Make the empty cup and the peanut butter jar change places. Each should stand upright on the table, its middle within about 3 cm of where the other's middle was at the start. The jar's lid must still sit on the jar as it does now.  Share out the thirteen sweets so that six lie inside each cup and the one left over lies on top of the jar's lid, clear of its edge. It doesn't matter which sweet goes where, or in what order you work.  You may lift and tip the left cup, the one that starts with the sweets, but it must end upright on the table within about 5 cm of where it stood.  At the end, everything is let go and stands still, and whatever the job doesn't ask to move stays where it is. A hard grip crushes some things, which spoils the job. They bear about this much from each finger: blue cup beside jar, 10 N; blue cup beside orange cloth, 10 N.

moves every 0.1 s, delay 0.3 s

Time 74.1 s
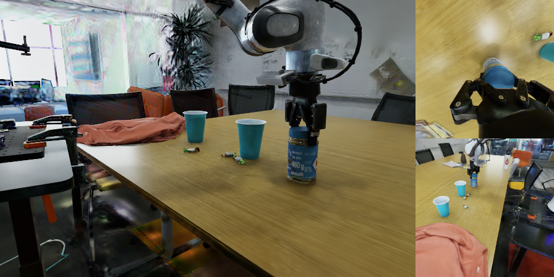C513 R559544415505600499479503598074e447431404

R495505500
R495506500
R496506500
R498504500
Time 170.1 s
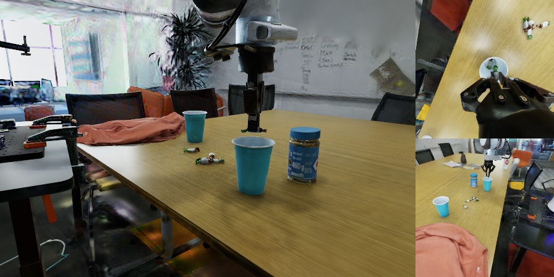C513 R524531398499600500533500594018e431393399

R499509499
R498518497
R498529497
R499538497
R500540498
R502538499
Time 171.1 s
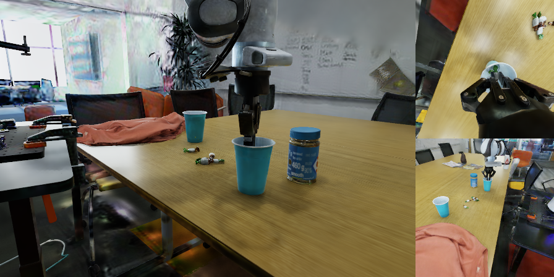C513 R522544397498600499534501594018e436400399

R505500501
R503500501
R502501501
hold
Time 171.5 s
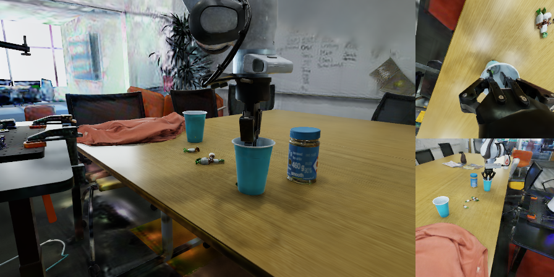C513 R523545397499600499534501594026e437402399

hold
hold
hold
hold
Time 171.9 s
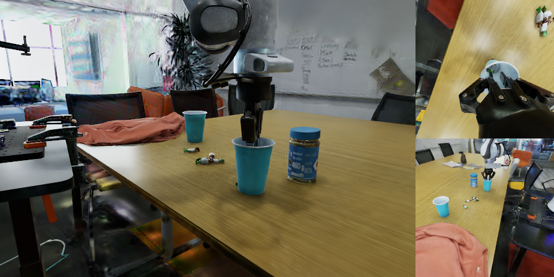C513 R524545396500600499534501594026e437402399

hold
hold
R500487499
R500474498
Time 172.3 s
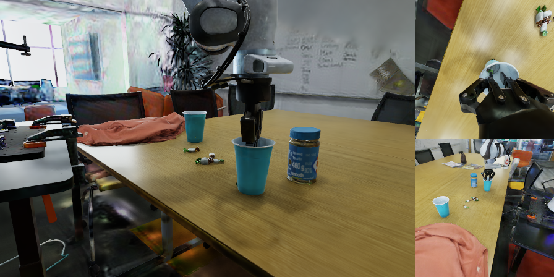C513 R524546397500600499534500594026e437402399

R497459506500496500500
R492447515500494501500
R483455528500491503510
R475469536499490503510
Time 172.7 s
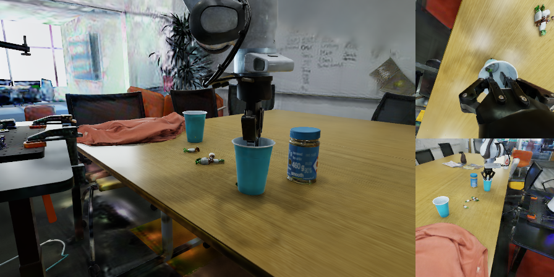C513 R525543397502600500534500594026e436400400

R470483540499490503508
R468494541498490504500
R469498540498490503500
R472498538498490502500
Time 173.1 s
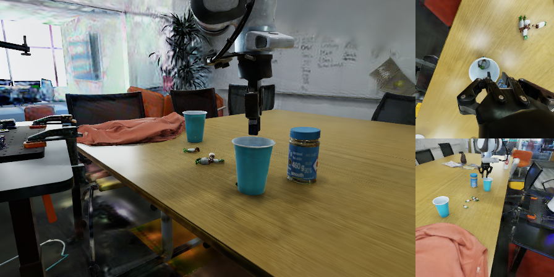C513 R526533407503600501528498596037e432395402

R475497538498491501500
R477497538498491501500
R478498538498492500500
R479500537498492500500
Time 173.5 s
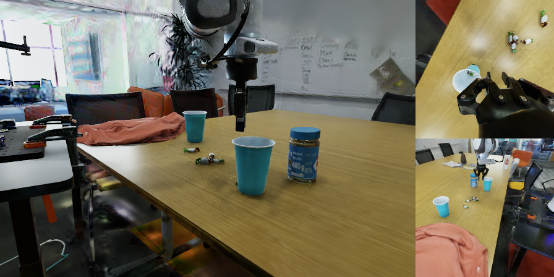C513 R519535421500600501518499598037e430394407

R481501533498493500500
R483502527498494500500
R487503521498495499500
R490503513498496499500
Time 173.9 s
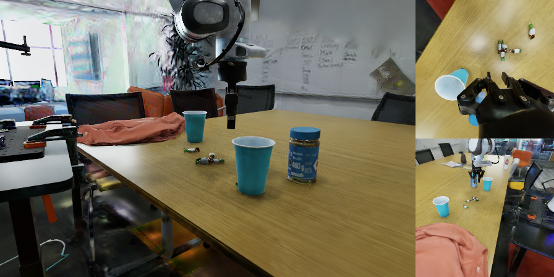C513 R514536435499600501509499600037e429394412

R492505509498497499500
R493506506498497500500
R493506505498497500500
R494505505498498500500
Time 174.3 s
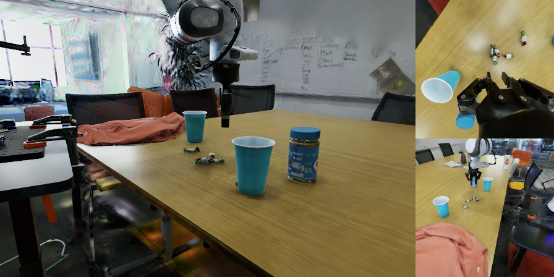C513 R511537443500600501504499600037e428395415

R496505505498498499500
R497504505
R497504505498498499500
R497503504
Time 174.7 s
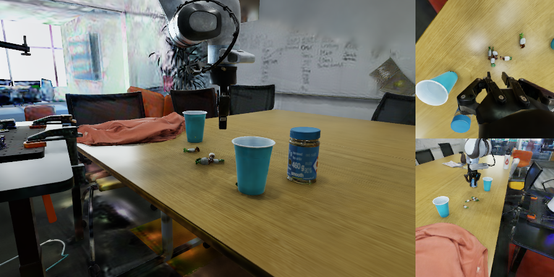C513 R510539446499600501502499600037e428395416

R498502501
hold
R500500498
R500500498
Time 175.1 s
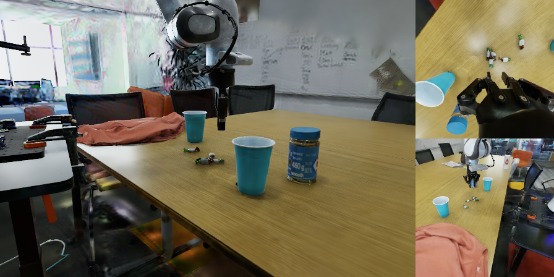C513 R509540448500600501500499600037e428396417

R500499498
hold
hold
hold
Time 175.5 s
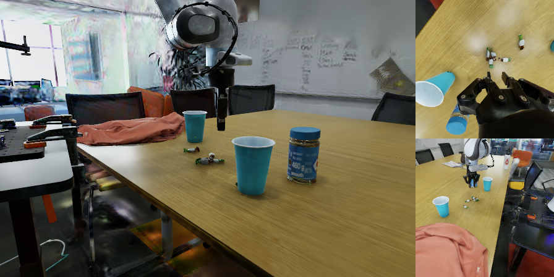C513 R509540448500600500500500600037e428396418

hold
hold
hold
hold
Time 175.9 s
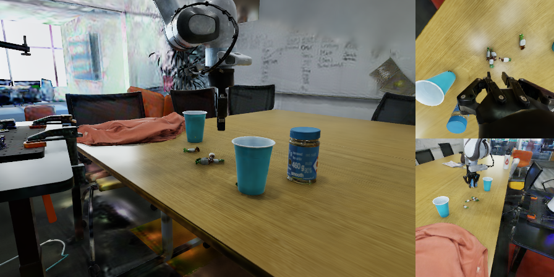C513 R509540448500600499500501600037e428396418

hold
hold
hold
hold
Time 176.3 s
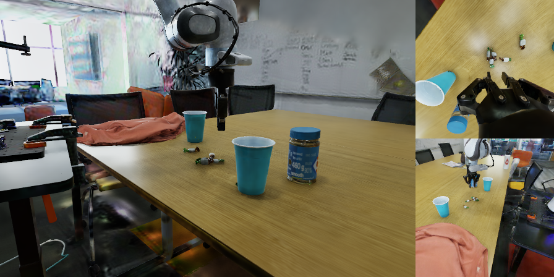C513 R509540448500600499500501600037e429396417

R497510499
R495520497
R493535496
R492547496
R494541497
R497543498
R501543500
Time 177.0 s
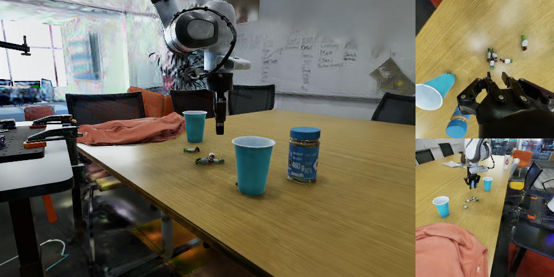C513 R507546447500600499500501600037e430399418

R504537501
R506533502
R507526502
R508522502
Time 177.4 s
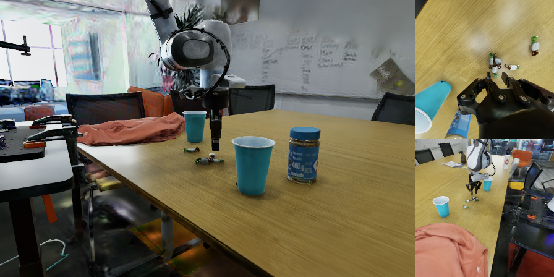C513 R504558446500600499500501600037e434405419

R507515502
R507510501
R506507501
R506505501
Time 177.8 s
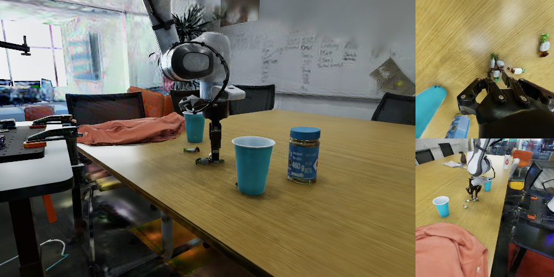C513 R505563446500600499500501600037e436410420

R505505501
R504505501
R503505500500499500463
R502505500500499500463
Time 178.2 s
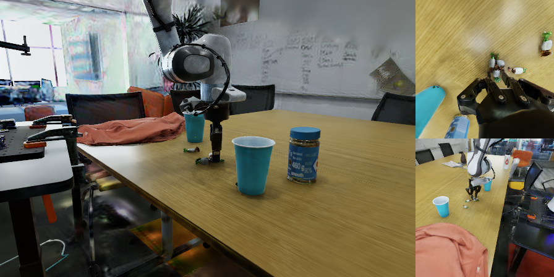C513 R505564447500600499500501600037e436411420

R501503500500499500467
R501501500500499500476
R501500500500499500484
R500500500500500501484
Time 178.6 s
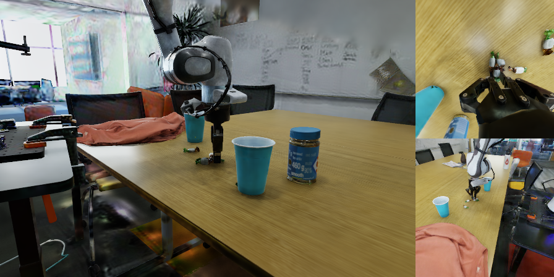C513 R506565447500600499500501600017e437412420

R499500500500500501484
hold
hold
hold
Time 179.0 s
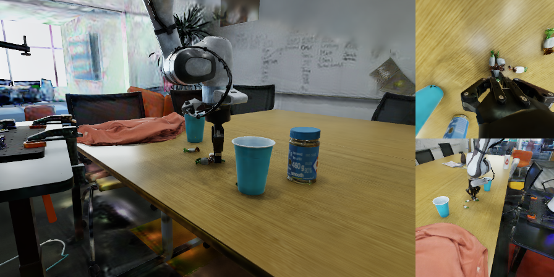C513 R507565447501600500500500600016e437412420

hold
R499486498500498501490
R499472498500496501490
R504455484500489501490
R507440470500482501490
R509433454500478501490
R508432442500475501490
R506436436499474500490
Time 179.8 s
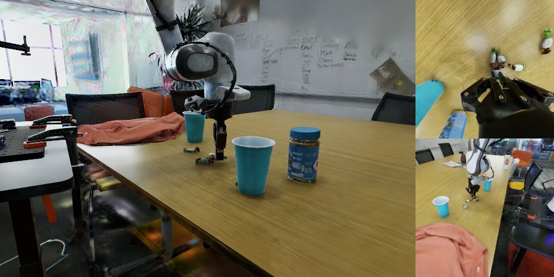C513 R510559445500600500490500600016e436408417

R504442436499474500490
R501452445499477501490
R499460453499479501490
R499465460499481501490
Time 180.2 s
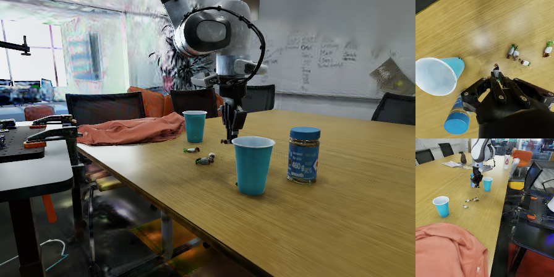C513 R517542427501600501466500594016e434399405

R496475473499486500490
R497478473499487500490
R499481473498487500490
R500482471498487500490
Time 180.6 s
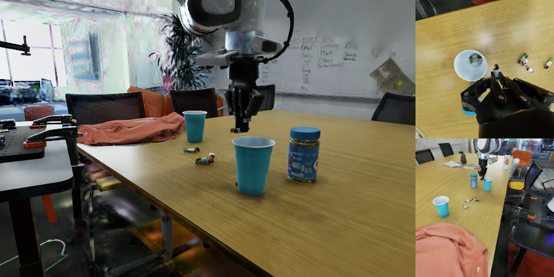C513 R521533413500600501449499586016e432394396

R501482473498488500490
R501484478499491500490
R501489483499492500490
R500494488499493500490
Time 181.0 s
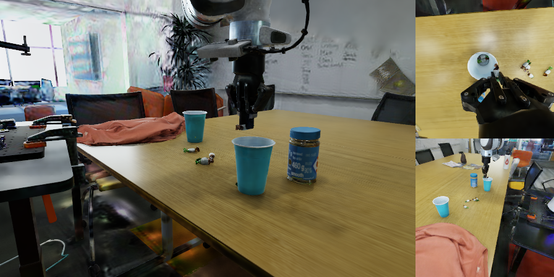C513 R522530404500600501439499579016e431392392

R499498491498494500490
R499500493498495500490
R500502494498495500490
R501503493499495500490
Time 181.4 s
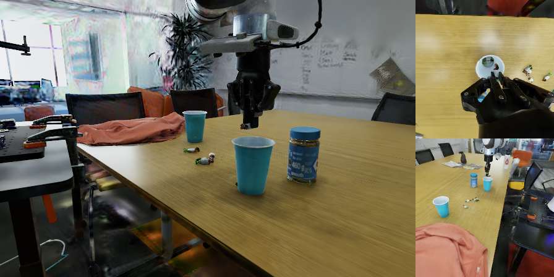C513 R523529399500600501434499575016e431392389

R502505492499495500490
R502503494499496500490
R502502497
R502500499
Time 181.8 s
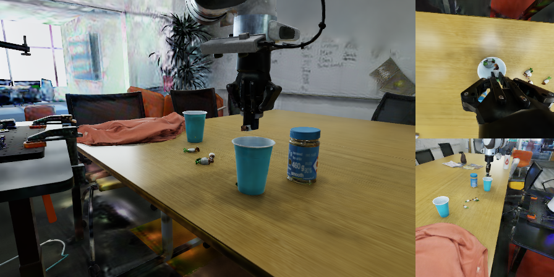C513 R523530397500600501430499572016e431392388

R502499501
R502498501
R501498500
hold
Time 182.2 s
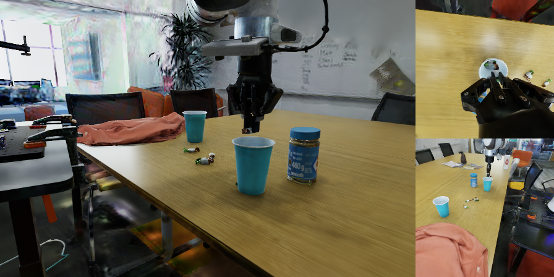C513 R523531397500600501429499571016e431393388

hold
hold
hold
R502508501
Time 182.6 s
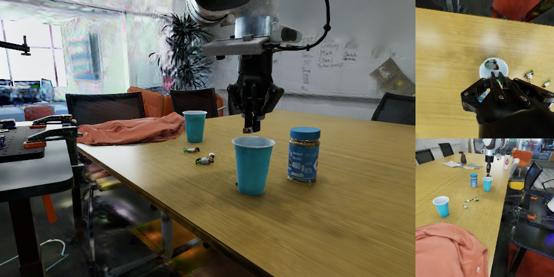C513 R524531397500600500428500570016e431393388

R505517502
R506529502
R507537503
R507540502
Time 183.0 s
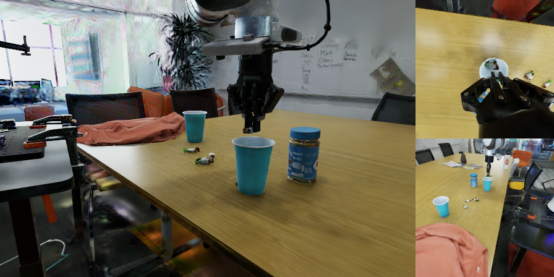C513 R524531397500600500428500570016e432394388

R508539502
R509528502500501498514
R509516501499501497510
R509507500499501497510
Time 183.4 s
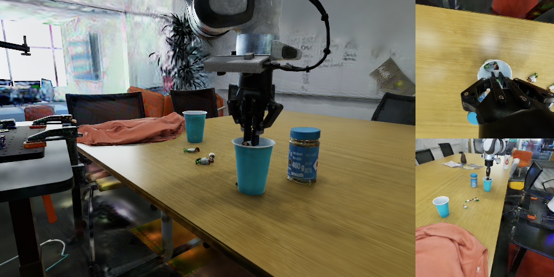C513 R523541397498600500428498570016e436399387

R508501500499501497500
R506500500499500497500
R505501500
R503502500
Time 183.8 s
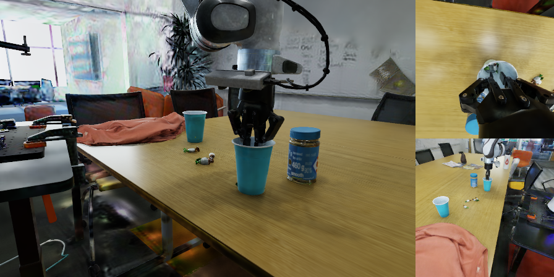C513 R524545397498600501429498570026e438403387

R501502500
R500502499
hold
hold
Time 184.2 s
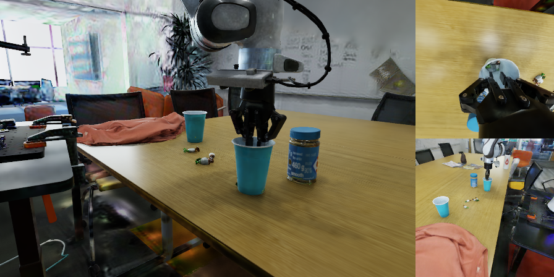C513 R526545397500600500429500570026e438403388

hold
hold
R498485501
R498471501
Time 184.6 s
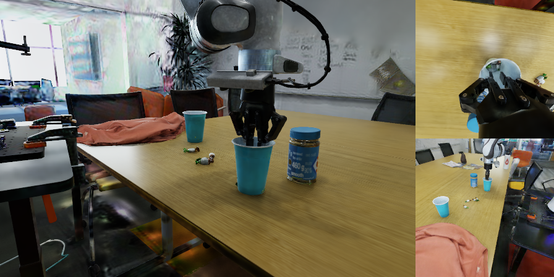C513 R526546397500600500429500570026e438403388

R494458513500494500500
R487448525500488501500
R478457538500484502511
R471470544500483503511
R468483545500483504508
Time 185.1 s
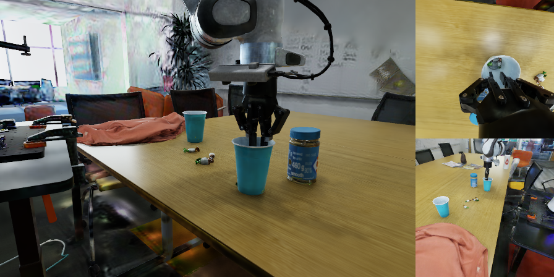C513 R528539399503600500427502568026e436400389

R472492532500486504500
R474495531499486503500
R476495531499485503500
R476494537500484502500
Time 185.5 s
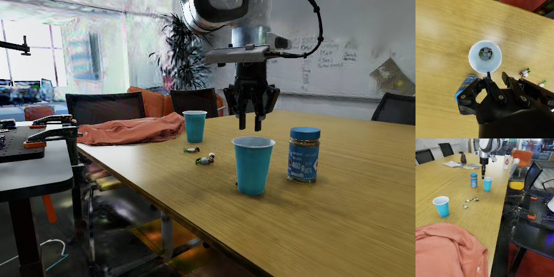C513 R524533412503600500419502558037e433395393

R480493531500487502500
R480493532500487501500
R480494534500486501500
R479495538500484501500
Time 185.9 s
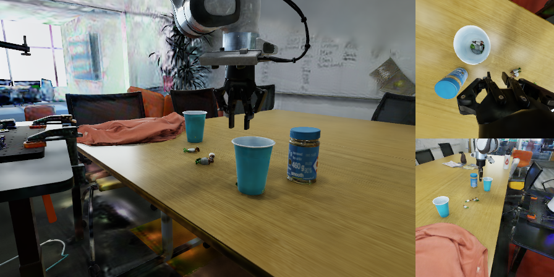C513 R518535424501600500411501546037e432394396

R482495531500487500500
R483496532500486500500
R483497534500485500500
R482499539500484500500
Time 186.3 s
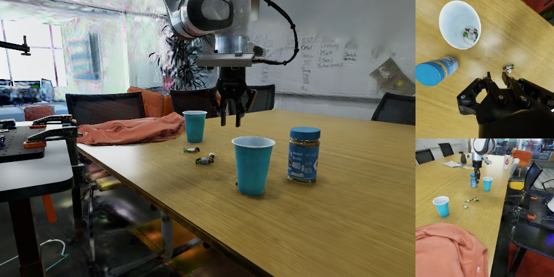C513 R514535436500600500406500535037e432394400

R485499532500487500500
R485502533501487500500
R486504532501487501500
R487505531501487501500
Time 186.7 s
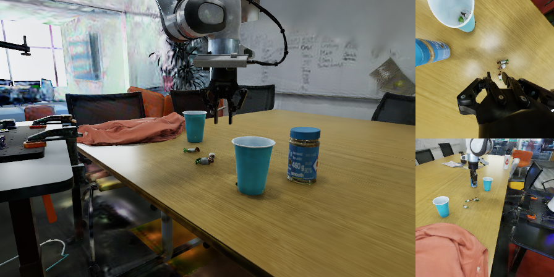C513 R509535447501600499403501524037e431394404

R489506529501488501500
R494504523501490500500
R497505519501491500500
R500505516501492500500
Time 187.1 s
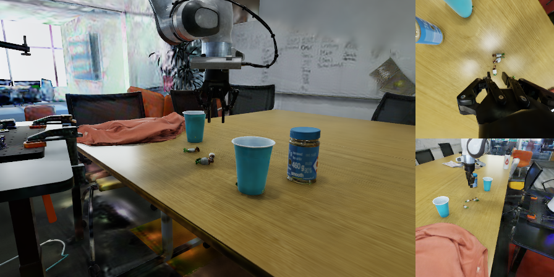C513 R505537456500600499401500513037e431395407

R501505515501493500500
R502505514501494500500
R502504513501494500500
R502504513501494500500
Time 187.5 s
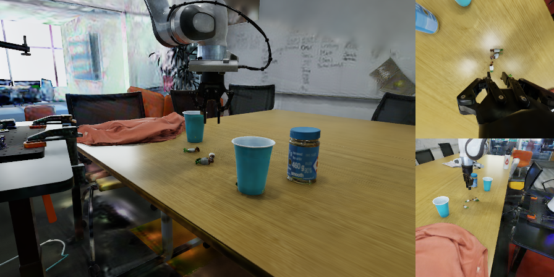C513 R502538460500600499400500507037e431396409

R502504513501494501500
R502503512501494501500
R503502509501495501500
R503501506501497500500
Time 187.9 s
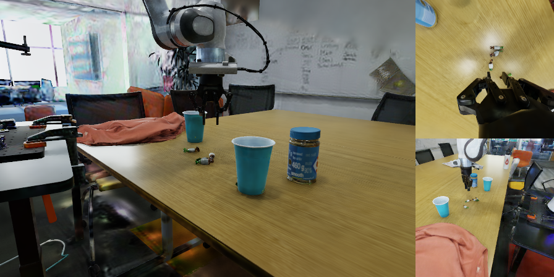C513 R502540463501600499400501504037e431397411

R504500504
R504499504
R504499504
R504499504
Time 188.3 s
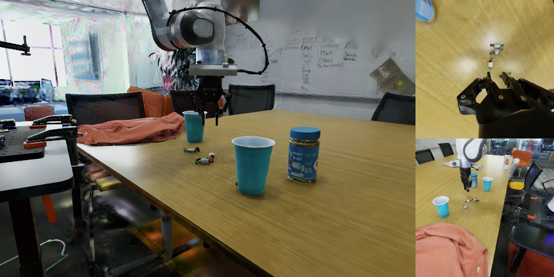C513 R502540465501600500400501502037e432398411

R503499503
R502500502
hold
hold
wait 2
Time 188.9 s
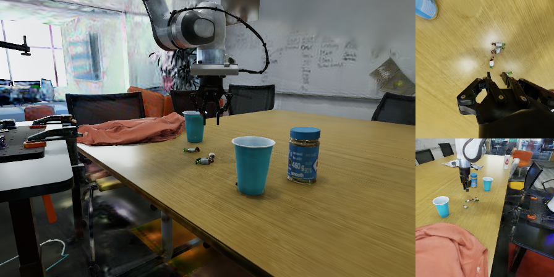C513 R502540466501600500400501500037e432398411

hold
hold
hold
hold
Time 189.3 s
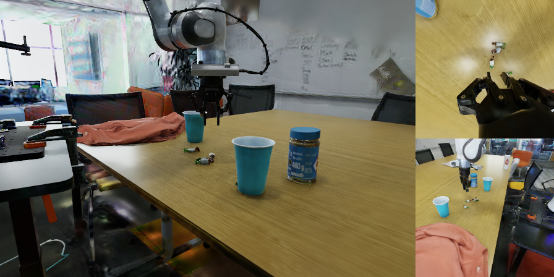C513 R503540466501600501400501500037e432398411

hold
R499510497
R500521494
R501534492
R504545491
R507538494
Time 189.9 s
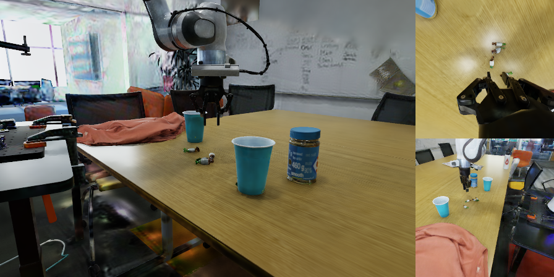C513 R502542465500600500400500500037e433400411

R508540498
R509541501
R509535503
R509531503
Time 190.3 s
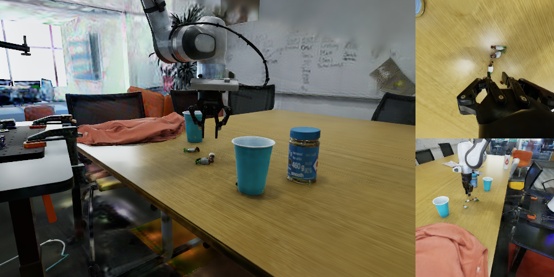C513 R501553462498600500400498500037e437406411

R508524504
R508518504500500497500
R508511504499500497500
R508506503499500497500
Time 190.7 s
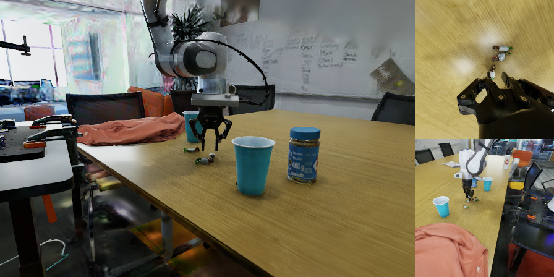C513 R501562462497600501400497500037e440413412

R507503502499500497500
R506502501499500497500
R506501500499500497500
R505501500499500497500
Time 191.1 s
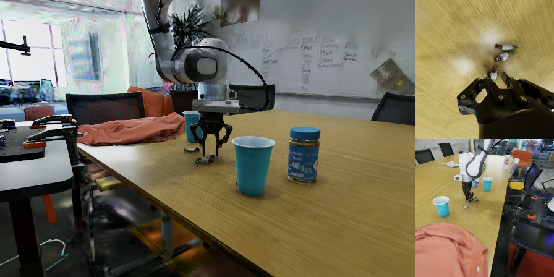C513 R502565463497600501400497500037e441415413

R504501501500500497463
R502501501500501498463
R501501501500501499467
R500500500500501500476
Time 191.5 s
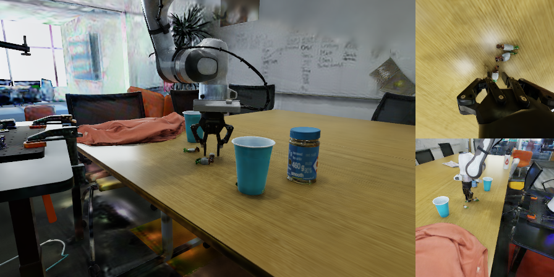C513 R503565462499600500400499499036e441416414

R500500500500501500484
R500500500500501500484
R500500500500501500484
hold
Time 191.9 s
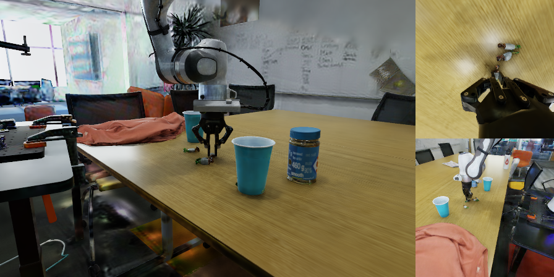C513 R503565463500600500400500499017e440416415

hold
hold
hold
R500487498500501500490
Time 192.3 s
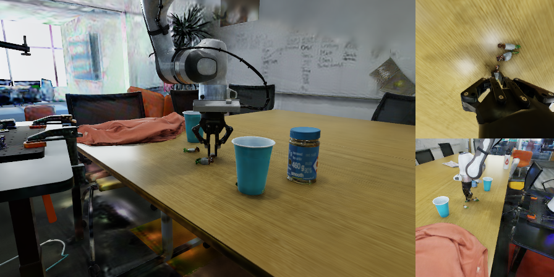C513 R503565463500600500400500500017e440415414

R501473496500502500490
R506459477500505500490
R510448459500509501490
R510444440500511502490
R508443429500512503490
R502450434500510504490
R496457444500508505490
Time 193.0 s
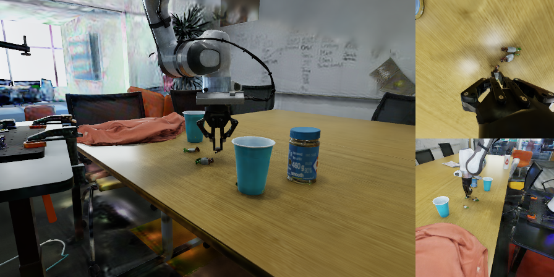C513 R510556456503600500400503507017e439410410

R492463454501507505490
R488472470501504505490
R489474471501504505490
R491474468501504504490
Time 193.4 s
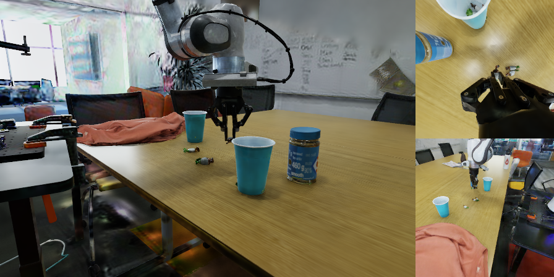C513 R516545437504600499402504519017e436401402

R495471462501505504490
R493474468501503504490
R494474465502504504490
R494475465502504504490
